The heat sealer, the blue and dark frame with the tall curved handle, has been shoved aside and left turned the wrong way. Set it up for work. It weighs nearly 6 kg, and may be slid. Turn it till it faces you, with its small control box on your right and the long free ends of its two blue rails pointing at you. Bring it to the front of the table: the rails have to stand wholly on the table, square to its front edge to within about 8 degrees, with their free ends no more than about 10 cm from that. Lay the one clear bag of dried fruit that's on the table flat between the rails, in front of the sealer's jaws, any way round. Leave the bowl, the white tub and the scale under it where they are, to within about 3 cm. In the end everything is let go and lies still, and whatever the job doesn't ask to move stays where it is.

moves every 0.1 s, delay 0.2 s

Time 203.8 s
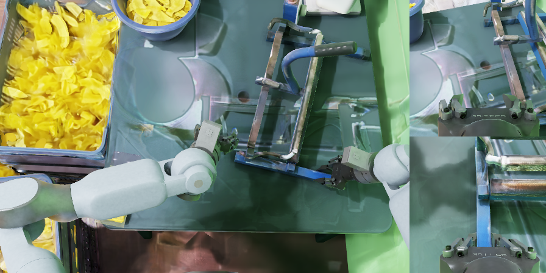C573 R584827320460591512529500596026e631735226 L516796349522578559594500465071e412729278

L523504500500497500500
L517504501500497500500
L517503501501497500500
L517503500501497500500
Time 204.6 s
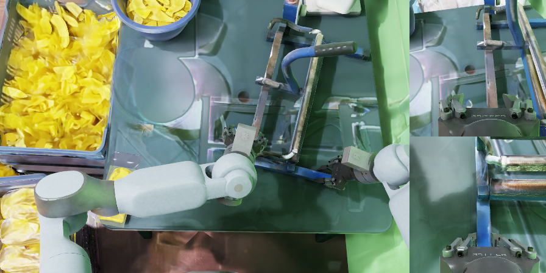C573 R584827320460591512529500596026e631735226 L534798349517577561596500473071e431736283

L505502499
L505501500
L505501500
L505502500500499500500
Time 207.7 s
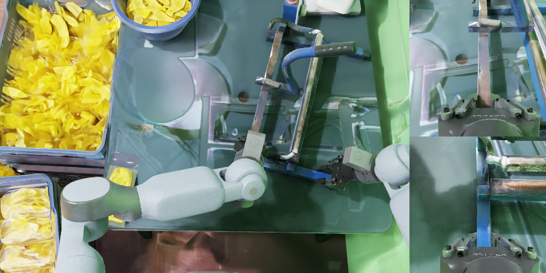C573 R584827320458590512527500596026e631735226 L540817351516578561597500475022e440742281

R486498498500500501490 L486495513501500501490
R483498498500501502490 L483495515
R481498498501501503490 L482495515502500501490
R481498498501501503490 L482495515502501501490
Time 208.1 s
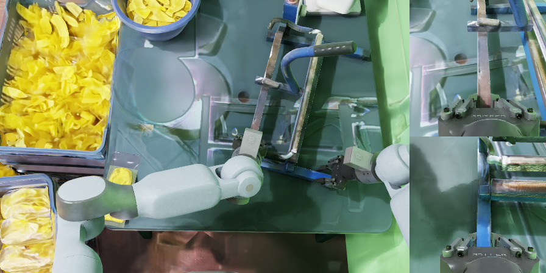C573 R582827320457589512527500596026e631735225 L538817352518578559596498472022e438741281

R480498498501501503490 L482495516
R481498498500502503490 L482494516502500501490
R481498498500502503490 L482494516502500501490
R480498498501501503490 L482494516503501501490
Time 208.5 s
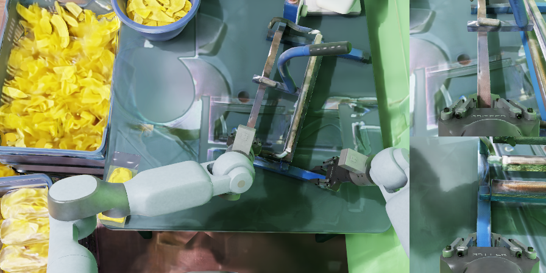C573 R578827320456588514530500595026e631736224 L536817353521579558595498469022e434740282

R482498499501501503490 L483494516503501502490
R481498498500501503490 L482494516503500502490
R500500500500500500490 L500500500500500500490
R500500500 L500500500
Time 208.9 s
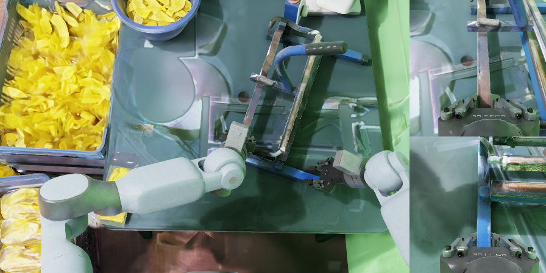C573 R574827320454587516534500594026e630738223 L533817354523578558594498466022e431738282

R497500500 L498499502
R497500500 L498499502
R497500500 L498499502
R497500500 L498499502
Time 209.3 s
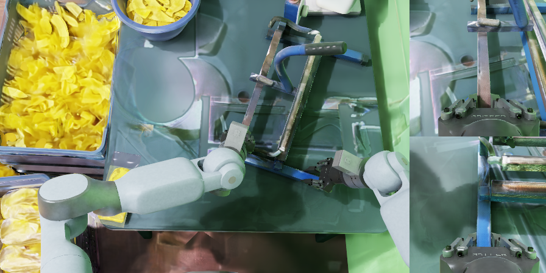C573 R574827320454588516534500594026e630738223 L533817355523578558594498466022e431738282

R496498501500500502490 L500496503502499501490
R494497503500499503490 L503493504503498502490
R494494504 L504489506502498501490
R494491505 L505487507
R494489506 L505485508
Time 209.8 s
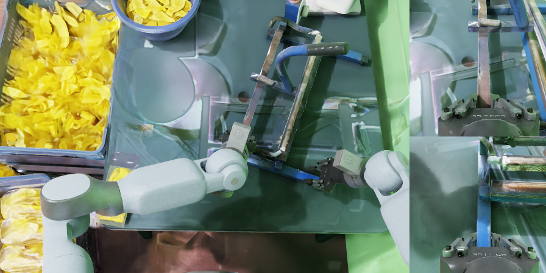C573 R574827320454587516533501594026e630738223 L533816355521578559594500467022e432738282

R493487506 L504483509
R490488506502500502490 L502484510503501499490
R487489505502501503490 L500485511503501499490
R483490505502502503490 L497486513503502499490
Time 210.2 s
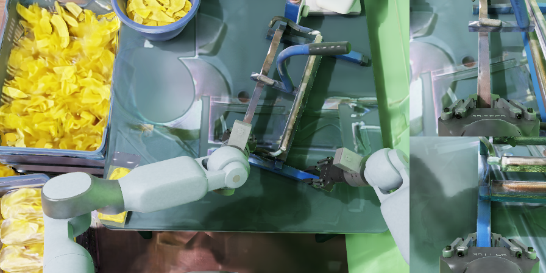C573 R574826320454587515534502594026e630738223 L533815355520579558594500467022e432737282

R480491505502502503490 L494487514503503499490
R476491505503503504490 L492487516503503499490
R475491505503503505490 L490487517503504499490
R474491506503503505490 L490486517503504498490
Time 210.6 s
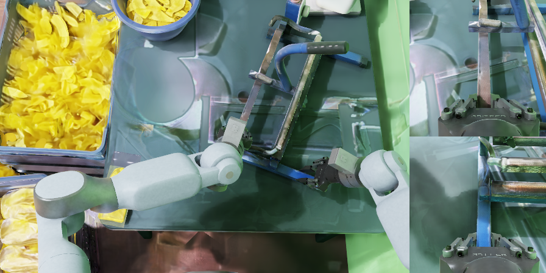C573 R569826320453587517537502593026e629739223 L530815357522579557593500463022e429736283

R475491506503504504490 L491486517503504499490
R476491506503504504490 L492487517503504499490
R475492505503504504490 L491487517503504499490
R475491506503503504490 L491487517503504499490
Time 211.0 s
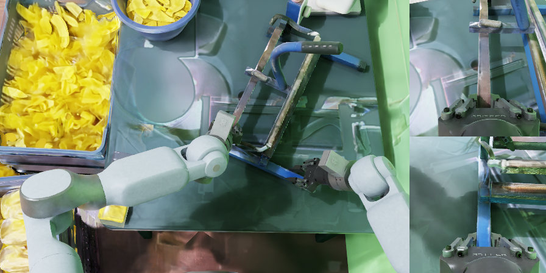C573 R562825321451584522543502590026e626742220 L525815360526579555591500458023e423732283

R475491506503503504490 L491486518502504499490e491481506
R475491506503504504490 L492486518502504499490e491480507
R475491506503504504490 L491486519503504499490
R475492506503503504490 L492487518503504499490
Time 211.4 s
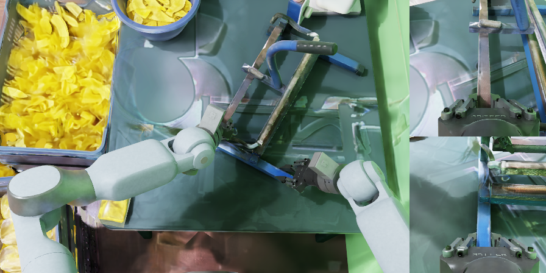C573 R554824322450582527548501587026e623746218 L520814363530579553588499452023e419728283

R475491506502503504490 L492487518503504499490
R475491506502504504490 L492487519502504499490
R500500500500500500490 L500500500500500500490
R500500500500500500490 L500500500500500500490
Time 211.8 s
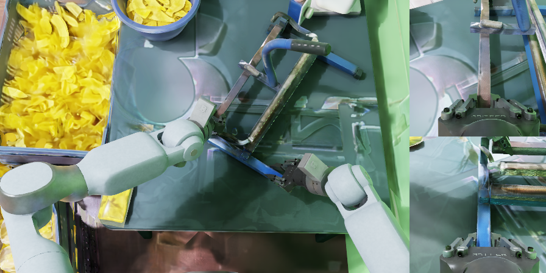C573 R548825323450581531554501584026e619750217 L516815367532579552585500447023e416724284

R502502501 L503500499
R494498503 L499497504
R495498502 L499497504
R495497502 L499497504
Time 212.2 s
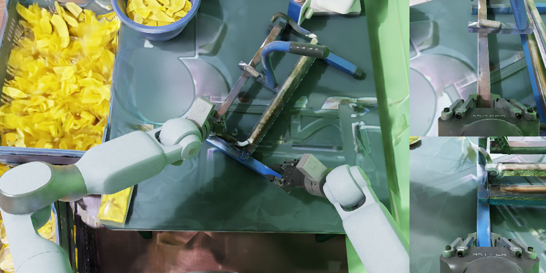C573 R548825323451581531555502583026e619751217 L516815366533580550584499446023e416724284

R496500500503499504516 L501500500503499500514
R496502498506498507516 L502503496505499499514
R498507498504499504514 L502508495503499499512
R501513497500500501505 L500516491
R498509500 L501513494
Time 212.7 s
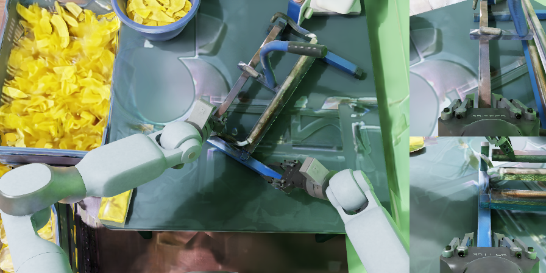C573 R547826323446577534553500585038e619751214 L516814367534576555585501447033e416725283

R499507500 L500511495
R499503500500500500460 L501509494499501500465
R498501500500500500460 L501508494499501500465e501497502
R497500500500500500472 L501507494499501501476e502497503
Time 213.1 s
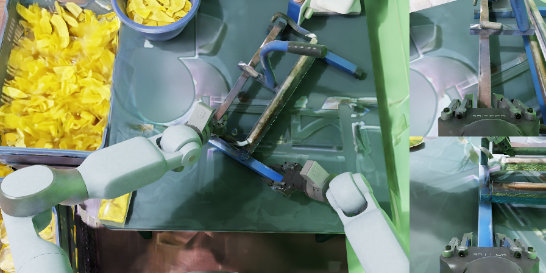C573 R548829323446577534554500584029e618751214 L516817367534576556585501448024e416726283

R497500498500499501475 L501506494498501501478
R497500498500499501475 L501506494498501501478
R496500498500500501475 L501507494499500501478
R496497501 L503501497
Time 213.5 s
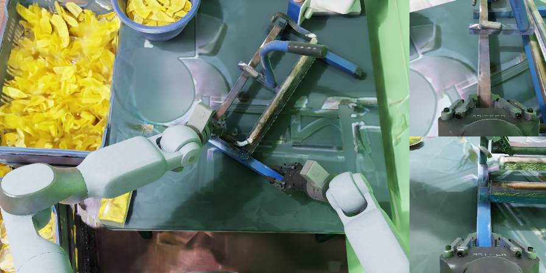C573 R548829323446577534554500584026e618752214 L516817367534576555585501447022e416725283

R495494503 L506495501
R494490504 L507489504
R493486505 L508484506
R489484506 L505484508500501498490
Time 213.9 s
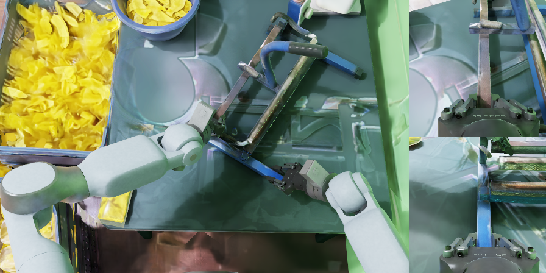C573 R548829323447577534554500584026e618752214 L516817367532577554585501448022e417724284

R486484506502500502490 L502484510501502498490
R481486508503501503490 L498486513502503498490
R477487508503502503490 L495487516502504498490e496484505
R475487509503503503490 L493488517501504498490e496482506
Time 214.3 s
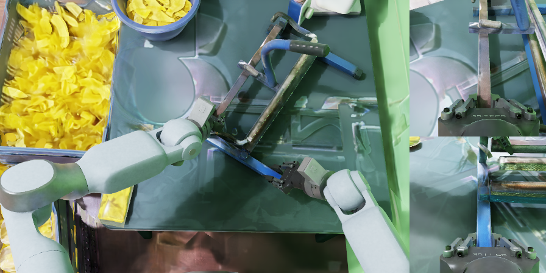C573 R546827324447578534556501583026e616753215 L515815368533578552584501445023e416722285

R473487510503504503490 L492488518502504499490
R473488510503504503490e490508502 L492488518502504499490
R474487510504503504490e491507502 L493489518502504499490
R474487510504503504490 L493489518501504498490
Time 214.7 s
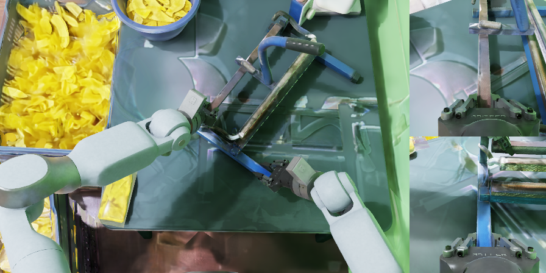C573 R539827326449577538561501580026e612756215 L512814372537578550580501440023e414718286

R473487511503504504490 L492489519501504498490
R473487511503504503490 L492489519502504499490
R474487511503503503490 L493489519502504499490
R474487512503503504490 L493489519501504499490e502486506
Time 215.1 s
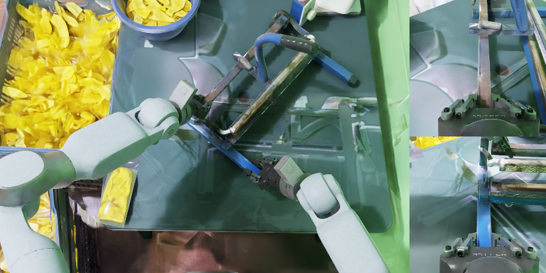C573 R532826329450575543566501575026e607760215 L508814376540578547576500435023e414715287

R473486512504503504490 L492489520501504499490e503486506
R473486513504504503490 L492489520502504499490
R474487513503504503490 L493490519502504498490
R476487512503503504490e488506506 L495490517502503498490
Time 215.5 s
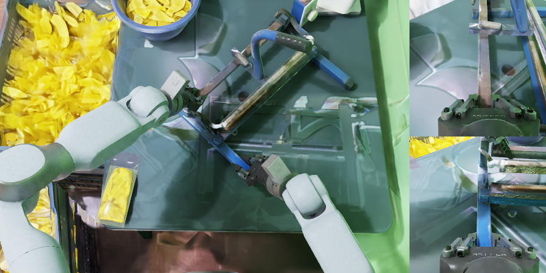C573 R525826332452574548571501571026e600764215 L504813381543579544571500430023e415711288

R479487511504502504490e492504506 L496490515501503499490
R483488509503501503490 L499491511
R485488508503500503490 L500491510
R489493504502500503490 L501496505
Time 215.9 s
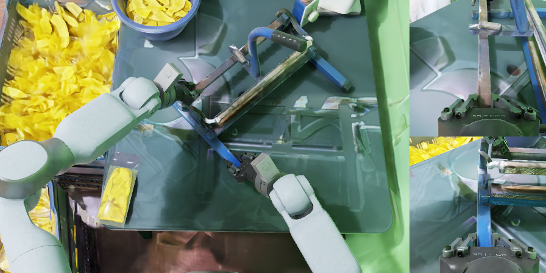C573 R519825335454572551574500567026e596766216 L501813385546578542567500426023e416710289

R492496502502499502490 L501500501
R493498501502499502490 L501503499
R493497501502499502490 L501502500
R493496500502499502490 L500501499
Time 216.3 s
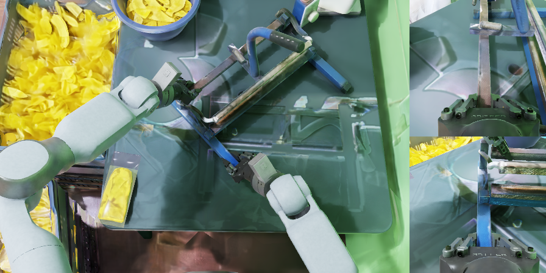C573 R518826335454572552575500566026e594767216 L500814386546578543567501426023e416710290

R493495500502499503490e505498501 L500501499
R493495500502499503490e506497502 L499502499
R493495500 L498503498
R492494500 L497502499
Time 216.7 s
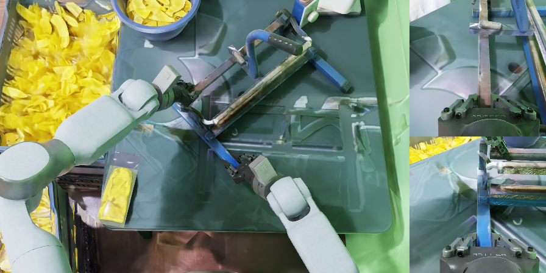C573 R519828335454571553575500566026e595766215 L500815385546578543567501426023e416711289

R492495500 L497503498
R492495500 L497503498
R492495500 L497503498
R492494500 L497503499
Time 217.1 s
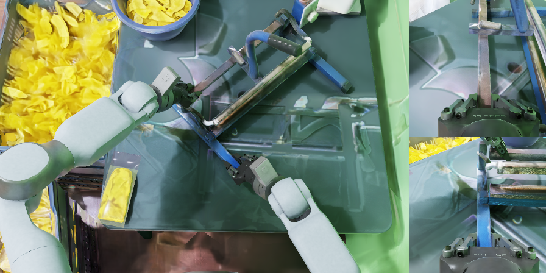C573 R519828335453571553575500566026e596766215 L501816385547577543567500426023e416712289

R492494500 L497502499
R492495500 L497502498
R492495500 L498502499
R492494500 L497502499
R492494500 L497502499
R493496499501499502526 L499502498500500500528
R494498499501499502526 L500503497500500500528
R505486494504500505536 L496488492499498501536
R518475489507501507521 L494474486498496501520
R534469493508502506511 L491463482498495500523
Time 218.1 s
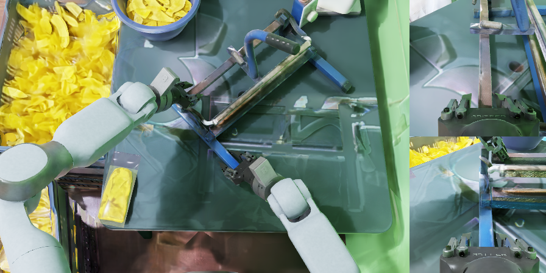C573 R518826335451568554574501567049e597765214 L499816384546577544568501427047e414711288

R540466500507502505500 L490463476497494500515
R541477510504501501500e526483496 L489473472497495501526
R536490515500501498500e521487509 L491480471498496500519
R533495518499501497500 L488485469498496500512
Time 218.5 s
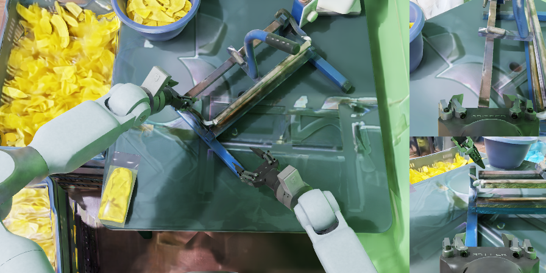C573 R531815333447559561576501565065e605760205 L492803378540579546575500434075e403705283

R521497512 L494491480
R521499513499501499500 L495495479498498500513
R526500516498500498500 L487498472498496501513e485488488
R536500522499501497500 L481499467498495501510e481486484
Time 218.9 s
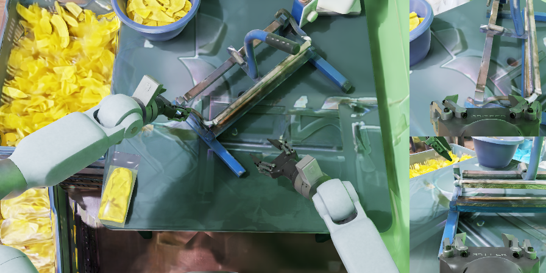C573 R541813339449561560576499565065e611756209 L487798369537580546579499438091e395701277

R523500515 L492500476
R522501513499501498500e511491512 L492502476498498500500
R525500515e513489516 L485502472498496501500
R533499520499501497500 L481503466497495501500
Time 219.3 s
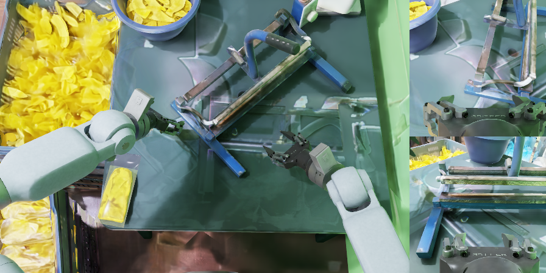C573 R551813345451564559576499565065e615754215 L480797359533582547583499444102e388698270

R523501514 L491504473497497500500
R520500513499501498500 L492503476498498500500e492493490
R522501513 L488503475498496501500e490492488
R527500516499501498500 L484503471498496501500
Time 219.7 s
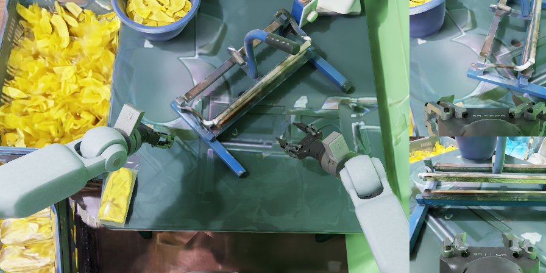C573 R561813351453566559577498564065e618751220 L474797350529583547586498449102e383697264

R528501516499501497500 L487502471498497501500
R529500518499501497500e509489518 L484503468497496501500
R531501519498501497500e509488519 L484503466497495501500
R533500519498501497500 L482504465497495501500
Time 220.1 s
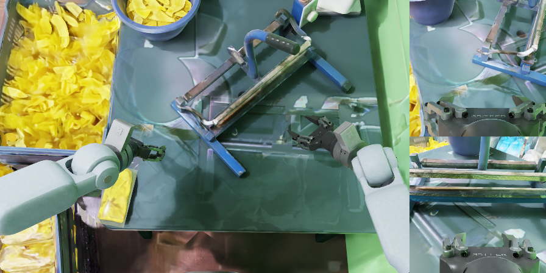C573 R570813357455568558577497563065e620749225 L466798340525585547589499455102e379695257

R523500514 L490503473498497500500
R524501515500501498500 L490504474498497500500
R527503518499500498500 L485504470498495501500
R533502522498501497500 L482505465497494501500
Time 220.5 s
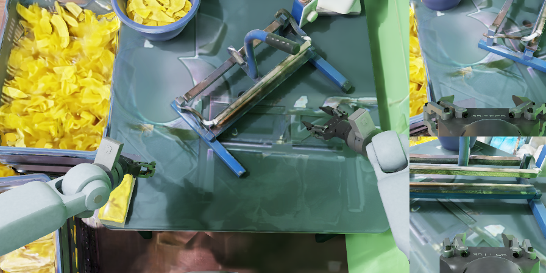C573 R580813363458571557578495563065e622745232 L460798330521586547592499461102e374694248

R523501515 L492504476497497500500
R521502515499500496500 L492506477498498500500
R524505519499499493500 L487508473498496501500
R530502525499500492500 L484511466497495501500
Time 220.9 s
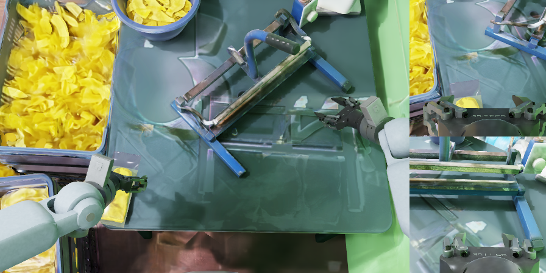C573 R590814370461573555577494563065e622743239 L453799320516587546595499468102e371693240

R518502516499500495500 L493506478498498500500
R518503517500500494500 L493508480498498500500
R520506519499499492500 L492510479498497500500
R521504521499500493500 L491512476497496501500
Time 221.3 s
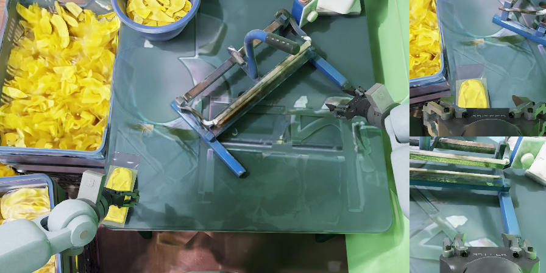C573 R599815378468578554576487564065e620740248 L448802311513588546596500473102e369692233

R518503518499500494500 L493509481498497501500
R510503509499500497500 L498505488
R507502507500500498500 L497506488499499500500
R508503507500499497500 L497507488499499500500
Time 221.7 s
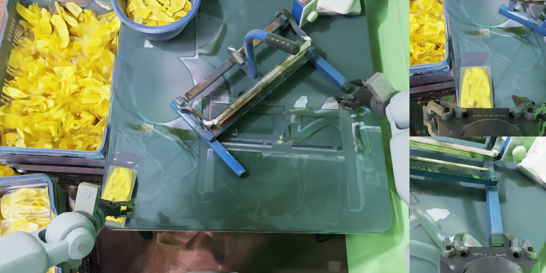C573 R606817384475581553574481564065e618738256 L444805304510589544597500478102e369692229

R507502508500499497500 L496509486498498500500
R506501507 L498506490
R505501505500500498500 L498505491
R504502504 L499505492499499500500
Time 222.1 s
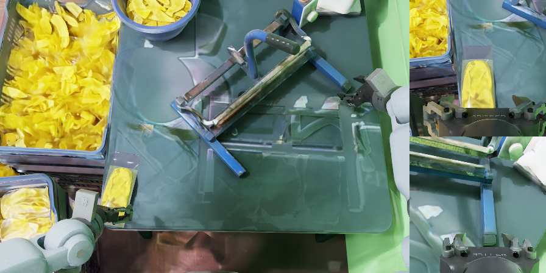C573 R609818387478582553573478565065e616737260 L443808301509589544598500480102e368692227

R503501505500500499500 L499505492
R504501504500500498500 L499504492
R503500504 L499504492499499500500
R502501504 L501504493
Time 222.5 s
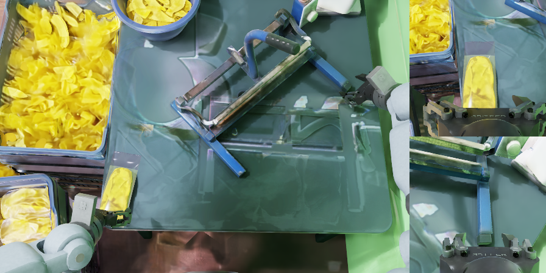C573 R611819389480583552572476565065e615736262 L441809299508589544598500481102e368692226

R501500502 L501503495
L502501497
L502501497
L502501497
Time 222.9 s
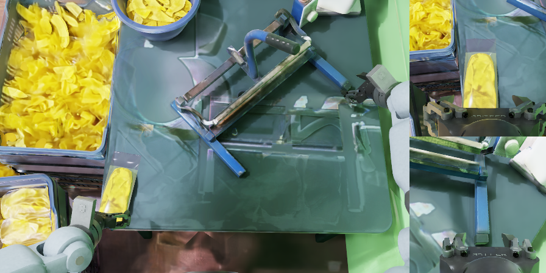C573 R612819390481583553572476565065e614735263 L441810298507590544598500483102e368692226

L501501497
L501501498
L501501498
hold
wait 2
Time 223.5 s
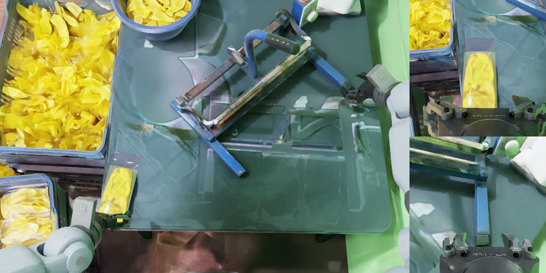C573 R612819390480583553572476565065e614735263 L441810297508590544598500482102e368692226

hold
R499511507499500499500
R498522514499499497500
R497525514499500498490
R501523509499501500490
R504516504499501500485
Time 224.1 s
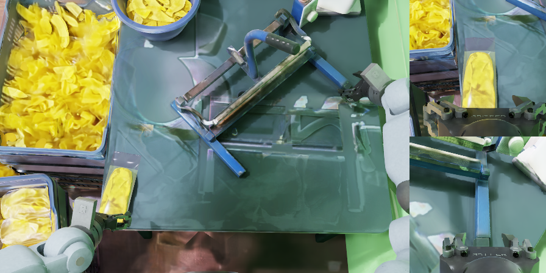C573 R610824393481583552570474566064e609735268 L441810297508590543598500482102e368692226

R503510502499501500490
R502503502500501500460
R501501501500501499460
R500501501500500499463
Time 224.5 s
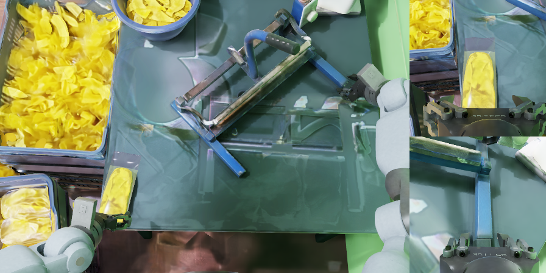C573 R611829395481584551571475566038e603734274 L441810297508590543598500482102e368692226

R501499502501500499470
R502499502501500500470
R501499502501500500470
R503499501
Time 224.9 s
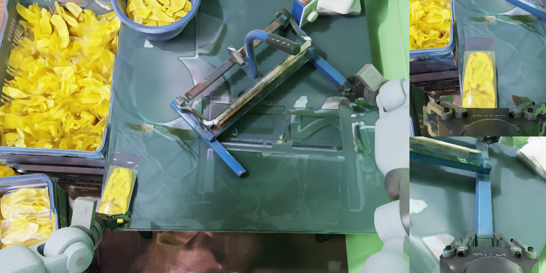C573 R611830395481584551571475566032e603734274 L441810297508590543598500482102e368692226

R504497500499501500490
R505497496498502501490
R506497492497503502490
R505495489496503504490
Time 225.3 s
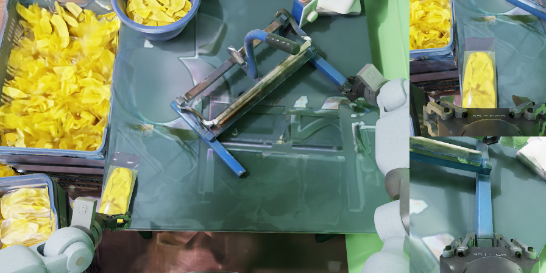C573 R611829395481584551571476566031e604734274 L441810297508590543598500482102e368692226

R504493487496503505490
R500500500500500500490
R500500500500500500490
R501495497
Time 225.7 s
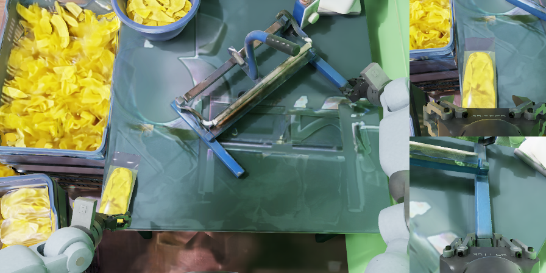C573 R611829393480585549573480565030e605734273 L441810297508590543598500482102e368692226

R501498498
hold
hold
hold
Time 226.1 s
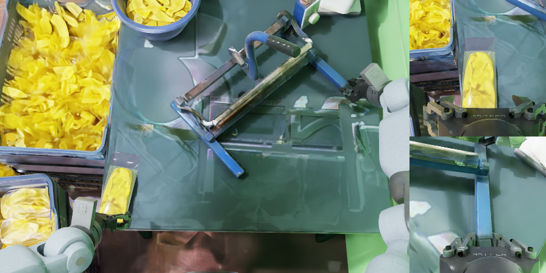C573 R611828392480585549574481564030e605734272 L441810297508590543598500482102e368692226

R504500498
R508501496500498500490
R508501494
R508501493499500500490
R507501492498501501490
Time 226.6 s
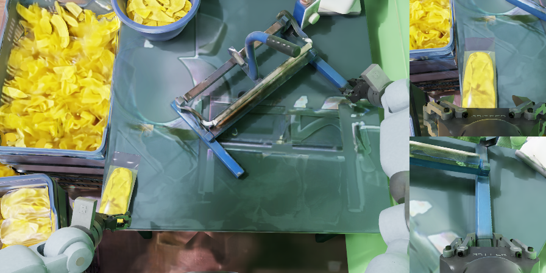C573 R611828392478584549573481565030e606734272 L441810297508590543598500482102e368692226

R507501491497502501490
R507501490497502501490
R507501490497502502490
R506502490497502502490
